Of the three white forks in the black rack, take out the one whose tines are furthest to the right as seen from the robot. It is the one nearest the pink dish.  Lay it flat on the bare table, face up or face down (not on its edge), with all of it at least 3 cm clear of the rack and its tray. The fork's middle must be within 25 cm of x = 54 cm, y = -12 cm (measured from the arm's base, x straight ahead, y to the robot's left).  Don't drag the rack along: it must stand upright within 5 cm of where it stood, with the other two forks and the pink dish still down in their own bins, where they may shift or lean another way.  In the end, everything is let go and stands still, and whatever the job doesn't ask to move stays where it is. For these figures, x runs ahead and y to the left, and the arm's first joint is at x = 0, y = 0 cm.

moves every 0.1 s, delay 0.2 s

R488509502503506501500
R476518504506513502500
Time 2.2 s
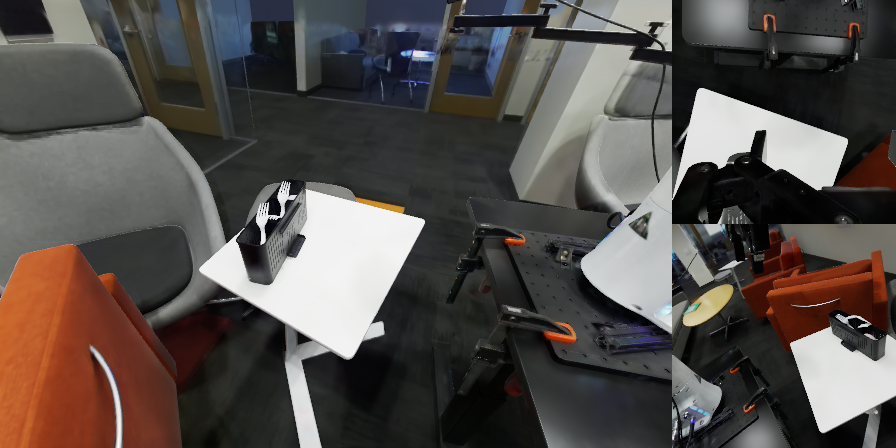C537 R541496376526594476483480403088e627418335

R475519504506513502500
R469524504507516502494
R464527505507518503494
R468523504506516502495
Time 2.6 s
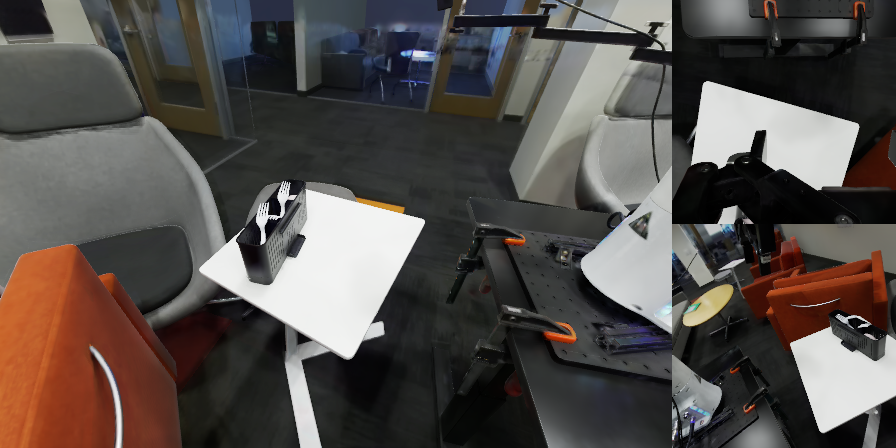C537 R536500377521596480474486405087e626418335

R467525504506518502500
R464527505507520503500
R469523504506517503500
R468525505506518503494
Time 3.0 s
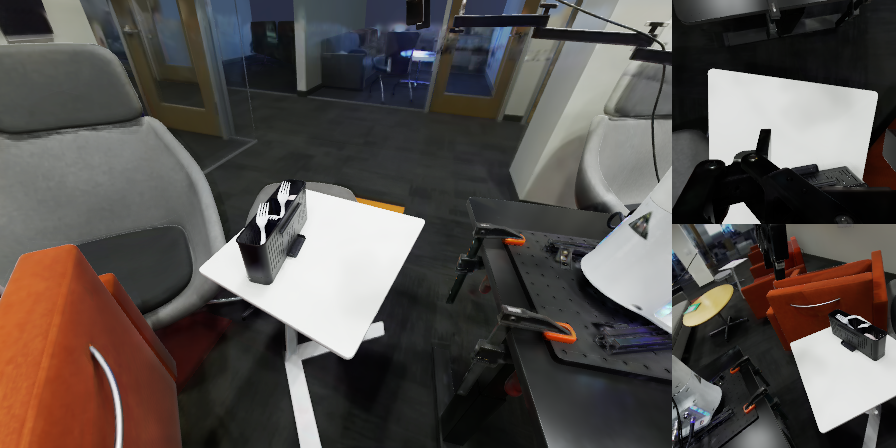C537 R527507379516598485459492409082e621417336

R465527506507519503494
R470523505505517503500
R469526506506518503500
R466529507507519503500
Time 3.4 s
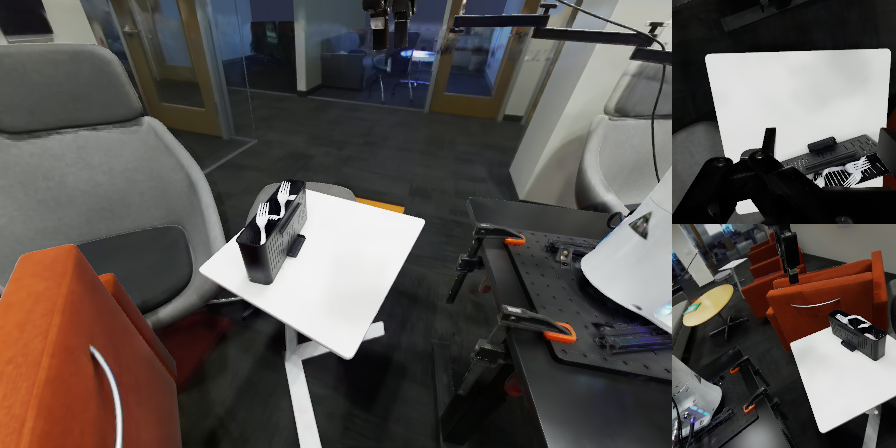C537 R518514380510599490445497417075e616418337

R471524506506516503500
R470527507507517502494
R468529509508519502494
R473524509507516502495
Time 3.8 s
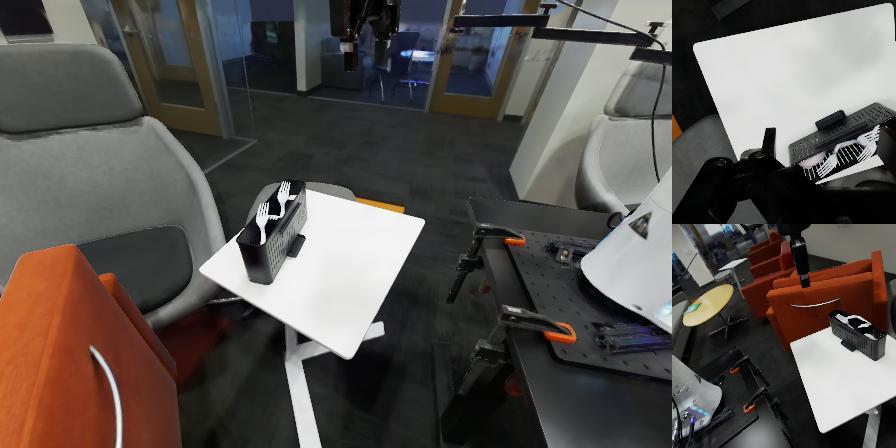C537 R509521381506600494432500427074e610418337

R471527510508517502500
R468529511509518502500
R472524510508516502500
R469527510509517502495
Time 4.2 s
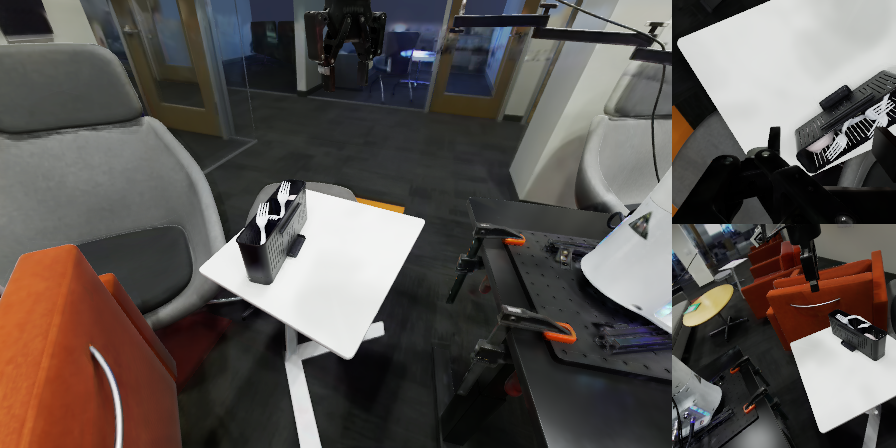C537 R501529383502600501420502440069e603420338

R465529511510518502495
R469524511508515501500
R466528510508516502500
R464530512509518502500
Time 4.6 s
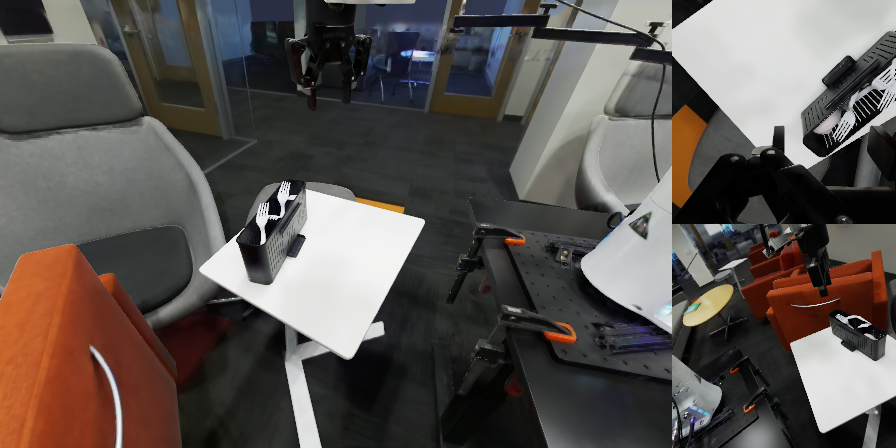C537 R495535384501600507412504452064e597421339

R469525512508516502500
R468529512509517502494
R466532513510518502494
R470527513509516502500
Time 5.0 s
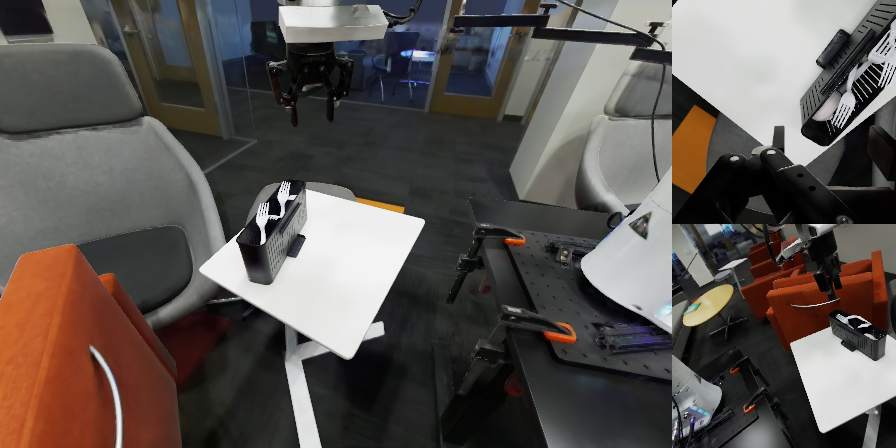C537 R487544386500599515405505469062e587425340

R469531514509517502500
R468534515510518503500
R472529515509515503500
R474531514509514502500
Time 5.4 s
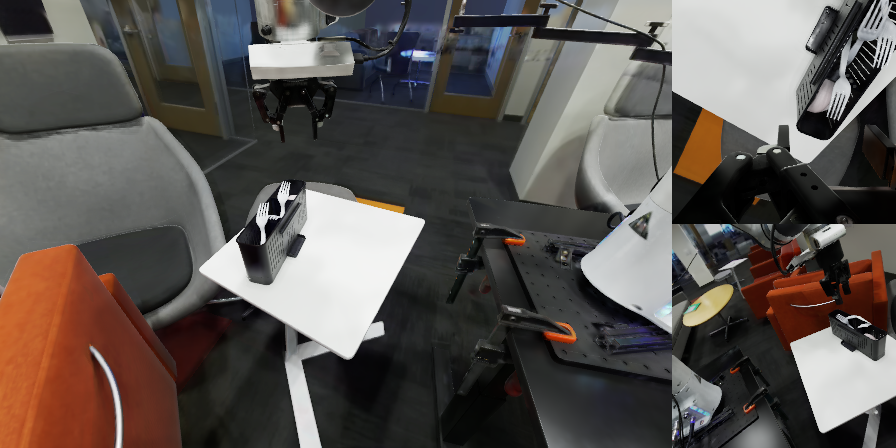C537 R480552387501597523401505486058e578430340

R477529514508514502500
R479527514508513502500
R481524513507511502500
R484517511506508502500
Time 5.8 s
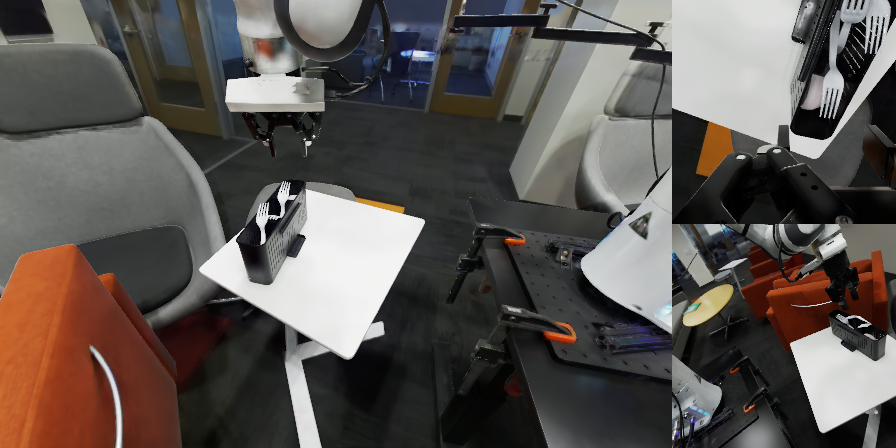C537 R475561389503596528400503500058e570436340

R487514511505506501496
R489511510505505501500
R491510510505505501500
R492510509504504501500
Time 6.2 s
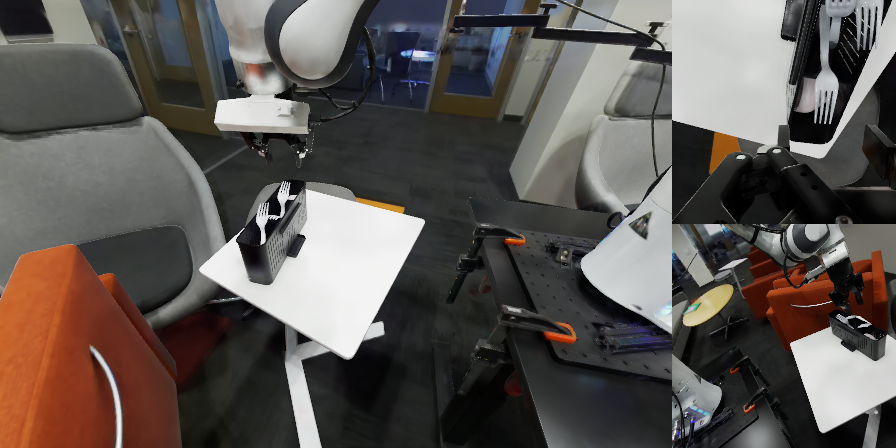C537 R473566390504595531400502507053e565440339

R492511509504504501500
R492511509504504501500
R492511509504504501500
R492508508504503501500
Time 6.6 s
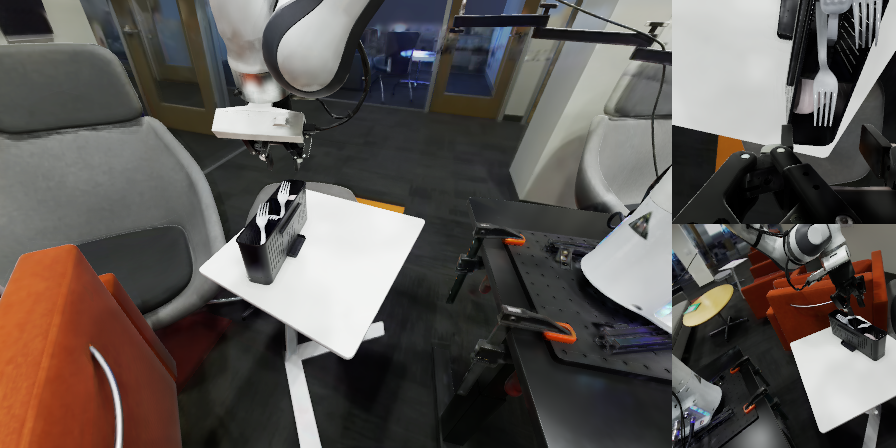C537 R472569391505594532401502511053e563442338

R492505507504502501500
R493502506503501501500
R494501506
R494500506
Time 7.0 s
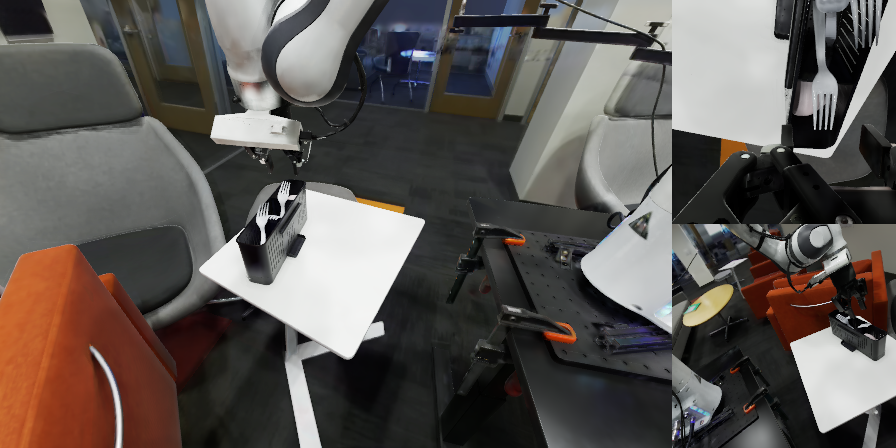C537 R472570392505594534401501513053e562443338

R495501506
R495501505
R496502503
R498502502
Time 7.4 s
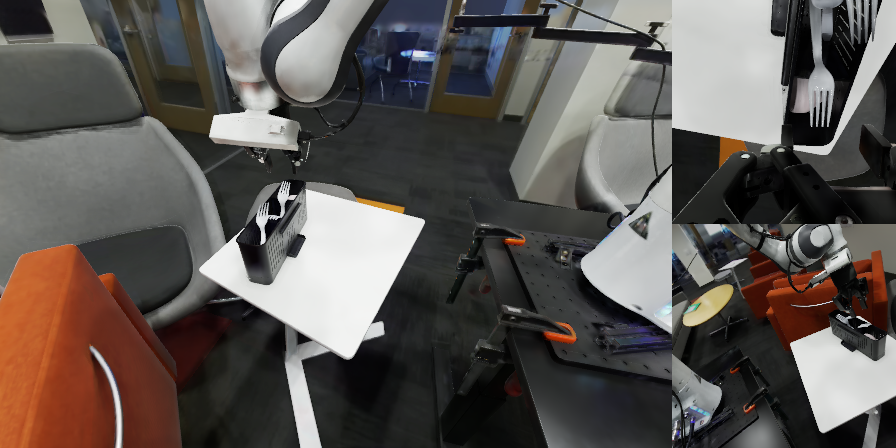C537 R471570393505594535401500513053e562443338

hold
hold
hold
hold
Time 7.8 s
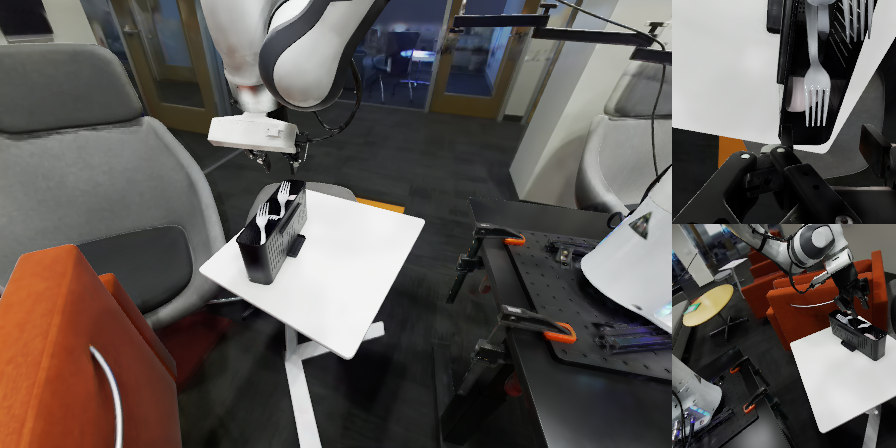C537 R470571393505593536401500514053e561444338

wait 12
R501510502500500500495
R501520504500500500495
R501526506
R501530508
R500528509
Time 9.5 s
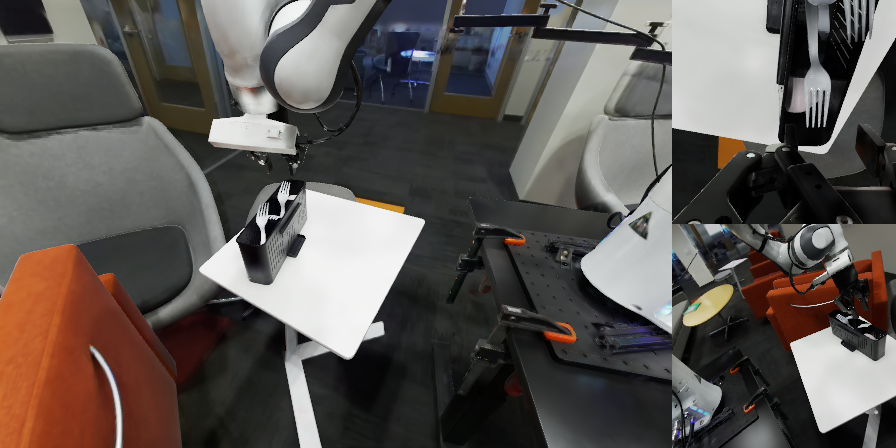C537 R471573394505593536401500513048e560445338

R499524509
R497520508
R496516507
R495514506
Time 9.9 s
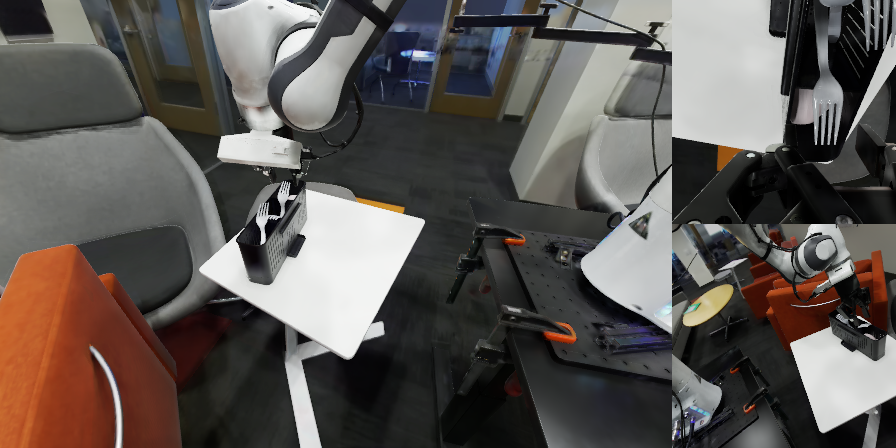C537 R472579395505593536401501513048e558448338

R495514506
R495515507
R495514507
R495511506
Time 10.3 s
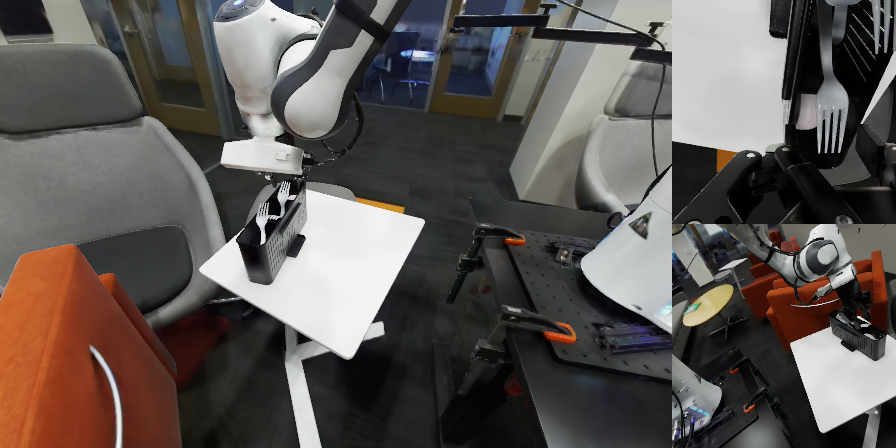C537 R472582396505593536401501513048e556450339

R495508505
R495506504
R495505503
R495506503
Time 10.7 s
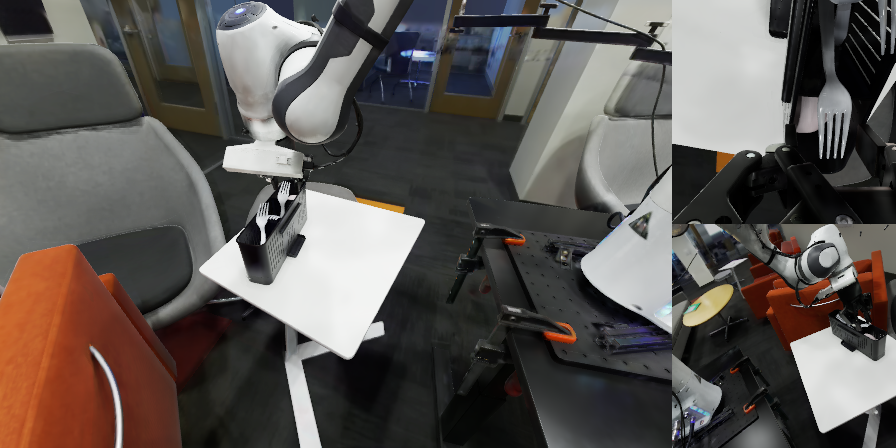C537 R472583397505593536401501513048e556451339

R496506503
R497505502
R498503500
hold
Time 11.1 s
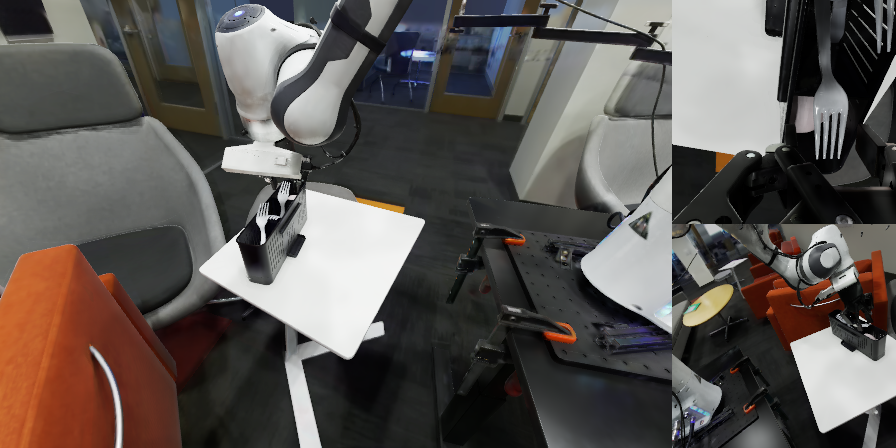C537 R471584398505593536401500513048e555452340

R499500498
R500499498
R501499498
R501499498
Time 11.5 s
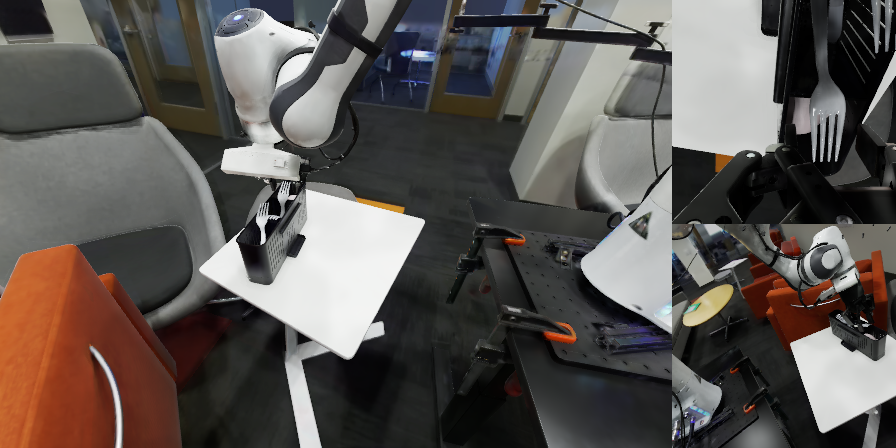C537 R471585398505593536401500514048e554453340

R501499498
R501499498
R501499498
R501499499
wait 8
R501499499500500500460
R501499499500500500460
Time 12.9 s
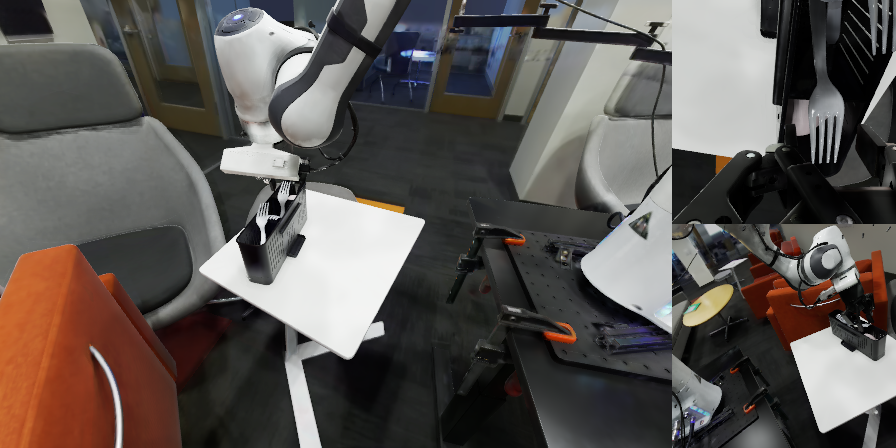C537 R470585398505593536401500514048e554453340

R502499499500500500460
R502499499500500500465
R502499499500500500474
R502499499500500500479
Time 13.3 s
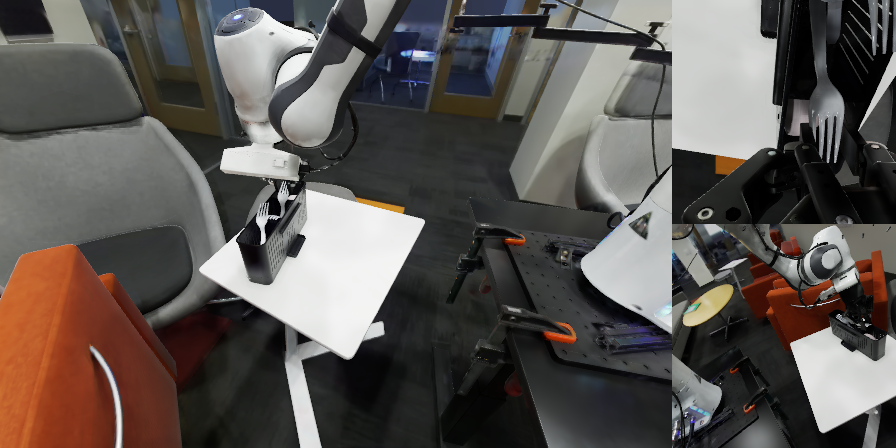C537 R470585398505593536401500514022e554453340

R502499499500500500479
R501499499500500500479
R501500500
hold
hold
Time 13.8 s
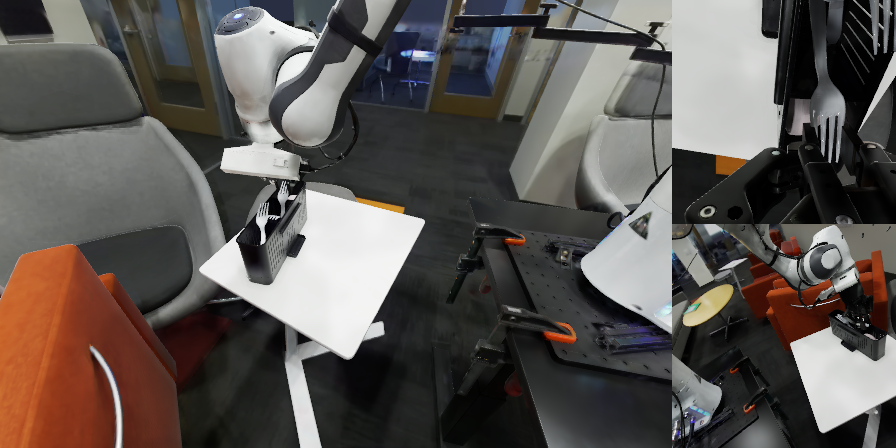C537 R471585398505593536401500514022e555452340

hold
R500491500
R500481501
R502467504
R505456508
R509446518
R513440527
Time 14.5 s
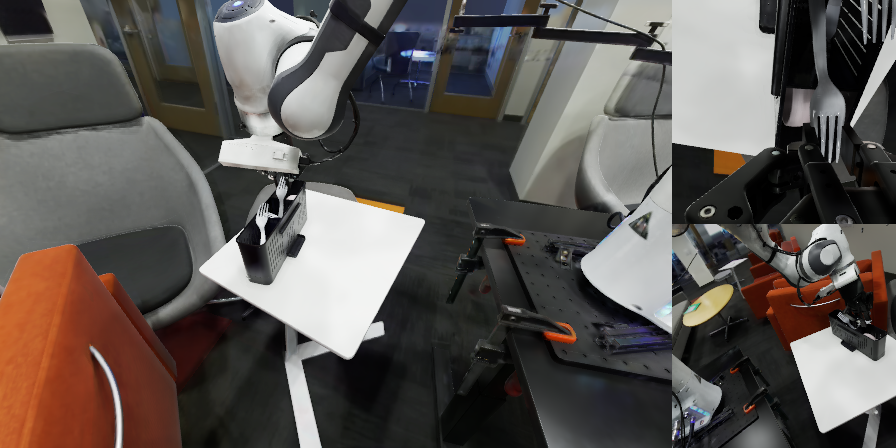C537 R470579398503593536401499513022e557449340

R517436532495501499490
R520434534490501499490
R531451521483501501490
R539468507478500502490
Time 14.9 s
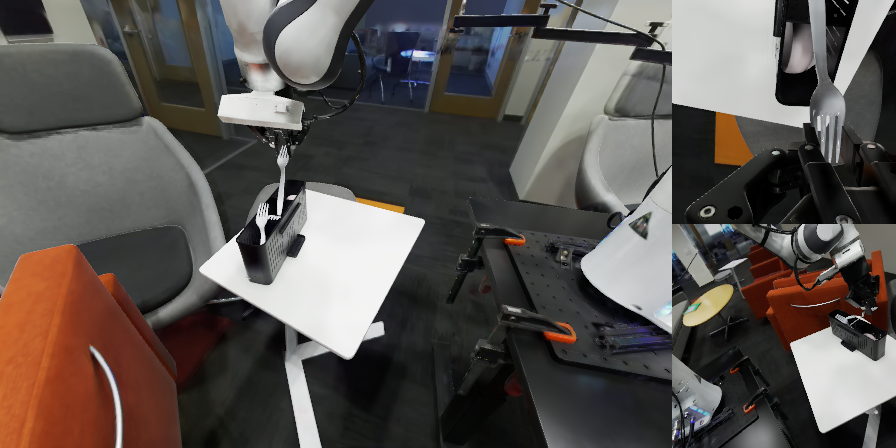C537 R473560406504594533401499513022e565441342

R544489492476500502490
R547503482476500502490
R539508481481500502490
R536515480482500502490
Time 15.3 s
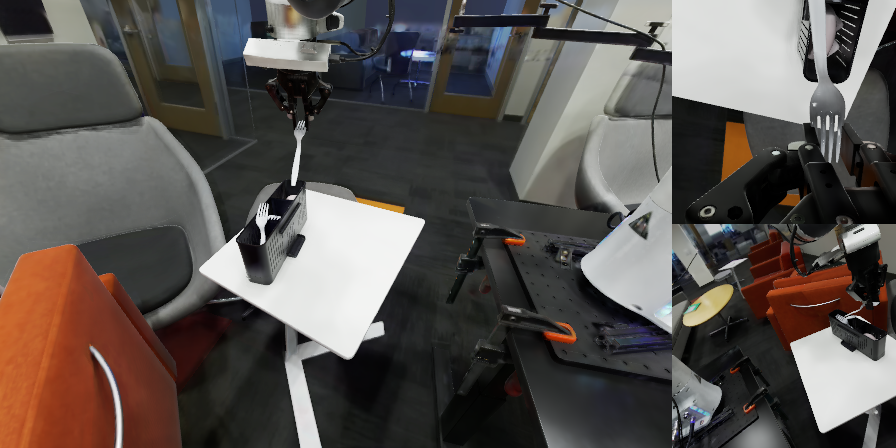C537 R484553408501599511401499514022e575434347

R534521480481500502490
R530523482482500502490
R526530486483500502490
R522535489485500501490
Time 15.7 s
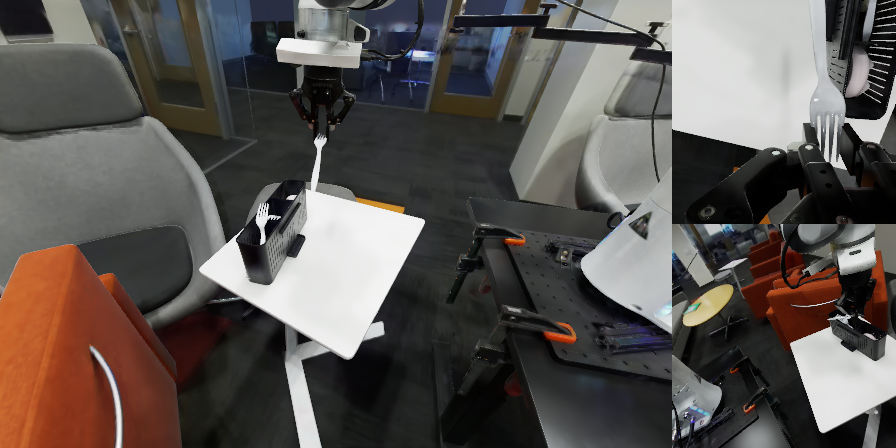C537 R494558402498600492401499514022e580431350

R519541489485500501490
R512535493488500500490
R507540496489500500490
R503544497490501500490
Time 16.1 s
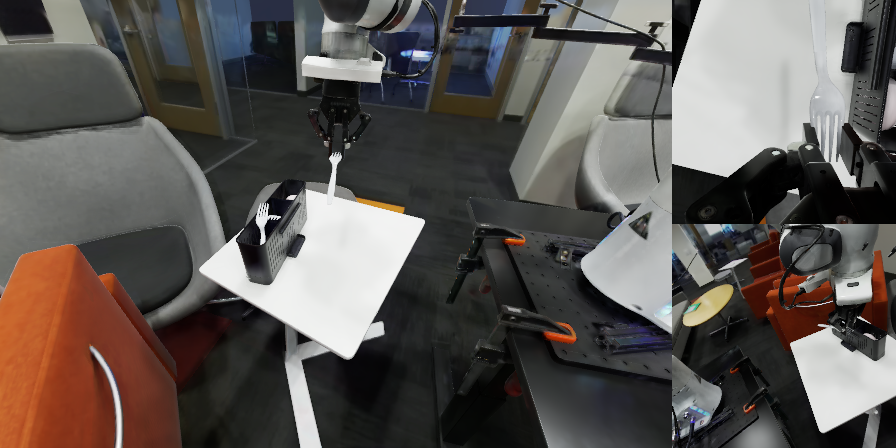C537 R502567398496597478401499513022e580433354

R502550497489501500490
R499542500492501500490
R497545503493501500490
R494547505493501501490
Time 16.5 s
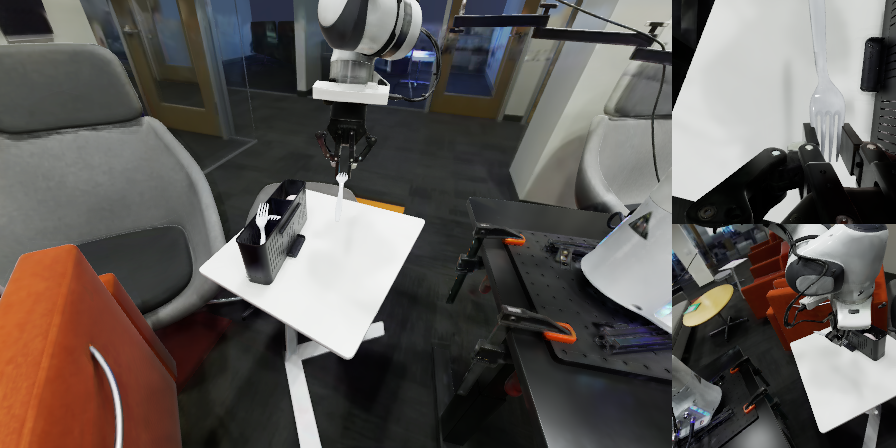C537 R505578395496595468401500513022e576437358

R493552505493501501490
R493545507495501501490
R493548508496501501490
R492547508497502501490
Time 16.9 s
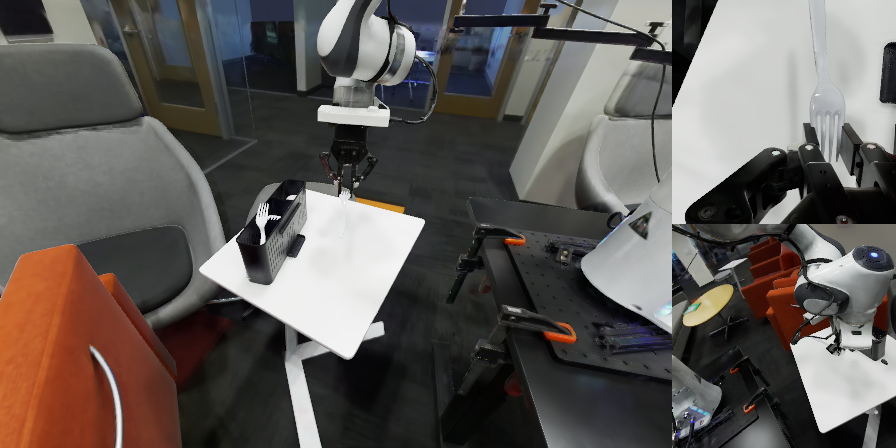C537 R506589393496592462401501513022e572443363

R491546508497502501490
R491537508
R491534509
R491530509
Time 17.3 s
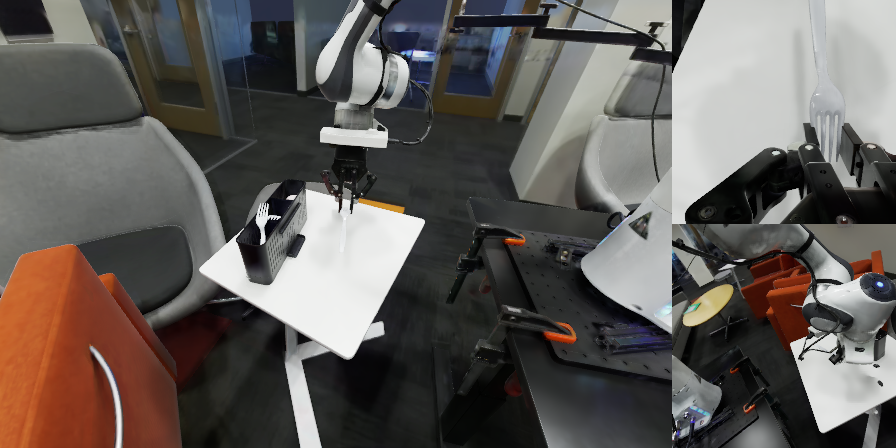C537 R507599393496591459401501513022e568449367

R491528508499501501490
R492526508
R492524508
R493523509
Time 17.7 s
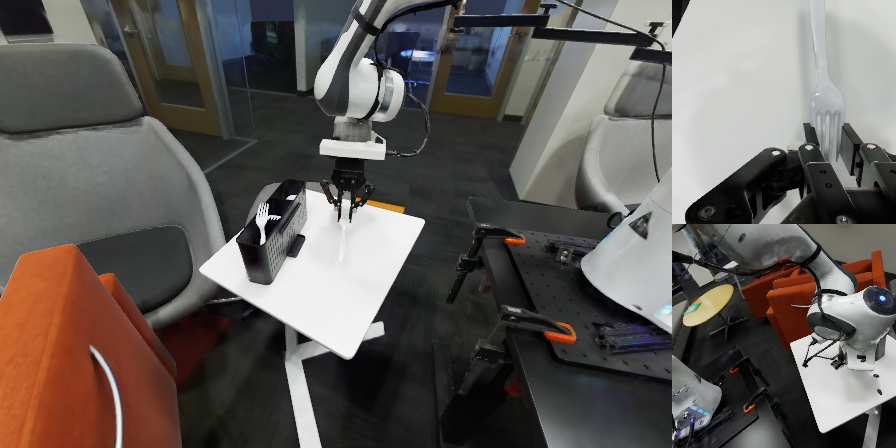C537 R507605393496590458401501512022e566454370

R493522508
R493522508
R493522508
R493519508
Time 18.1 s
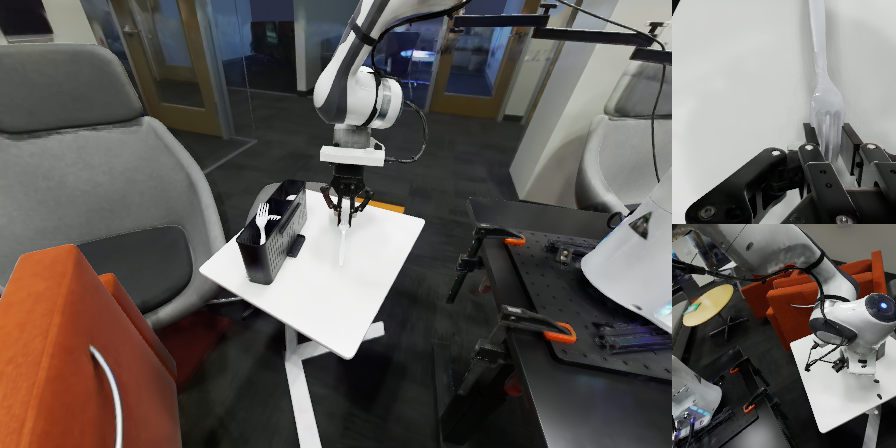C537 R507608393496590457401501512022e565456371

R493516508
R493513508
R493511508
R494510507
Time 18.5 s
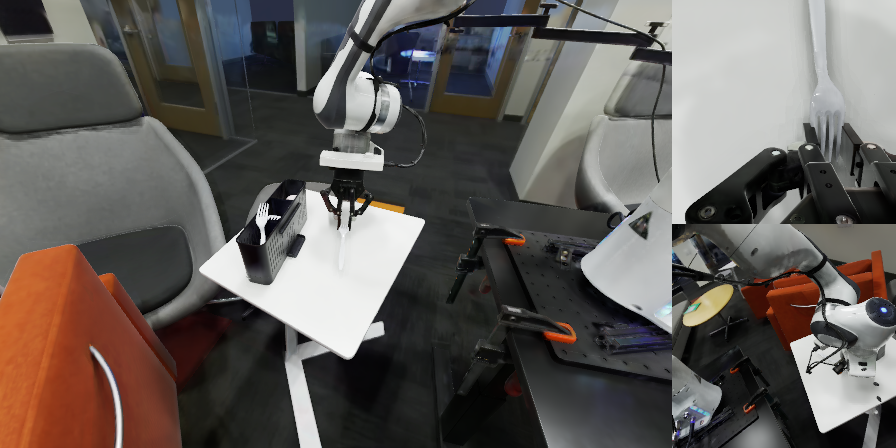C537 R506610393495590457401501512022e564458372

R496508505
R498505502
hold
hold
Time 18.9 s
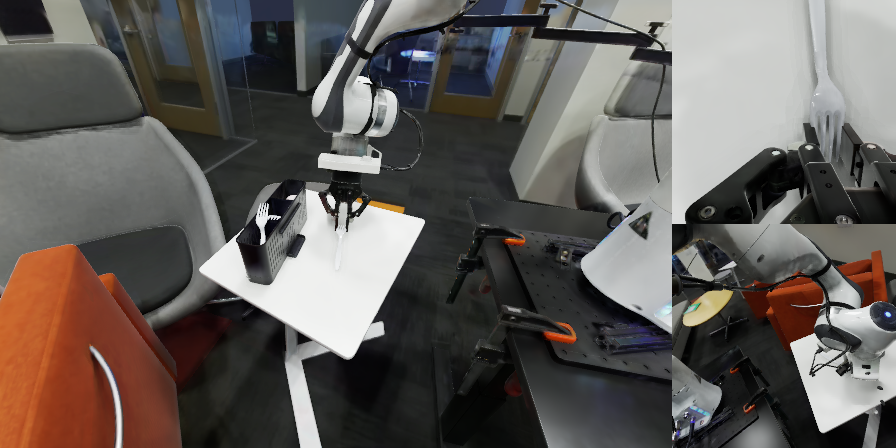C537 R505613395494590457401500513022e563461373

R500497499
R500497499
R501497499
R501497499
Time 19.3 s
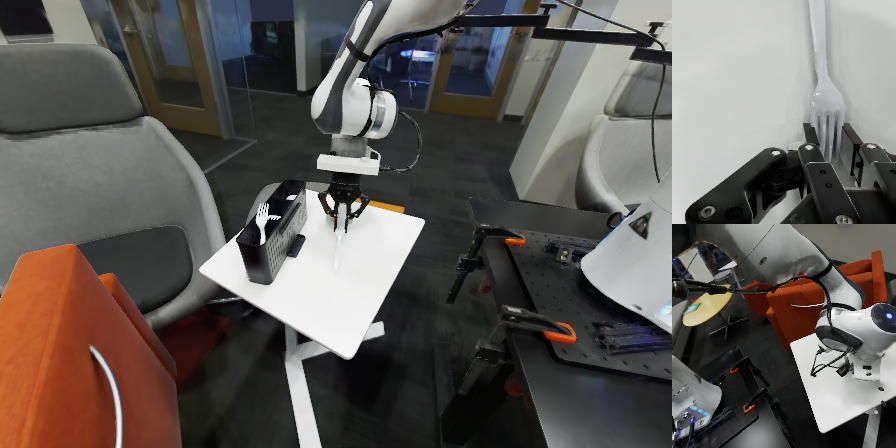C537 R504613395494590458401500514022e563461373

R501498499
R501498499
R501498499
R501498499
R501498499
R501498499
R501498499
R501498499
R501498499
R501498499
R502498499
R502499499
R503499499
R502500500
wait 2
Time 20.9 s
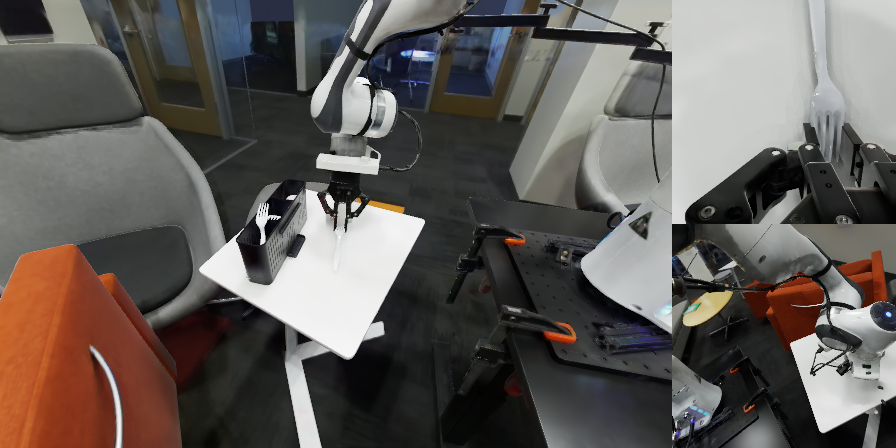C537 R504613395494590457401500514022e563461373

hold
R501500501500500500527
R501500501500500500527
R501500501500500500527
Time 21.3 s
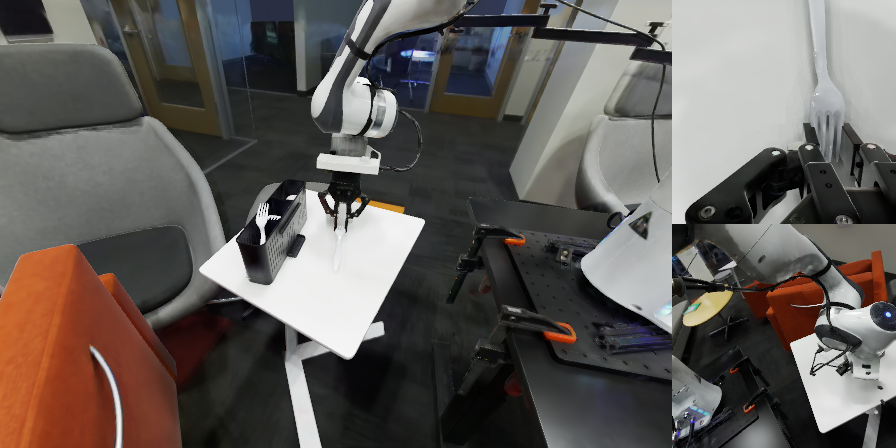C537 R505613395494590457401500514022e563461373

R500500500500500500518
R500500500500500500509
hold
hold
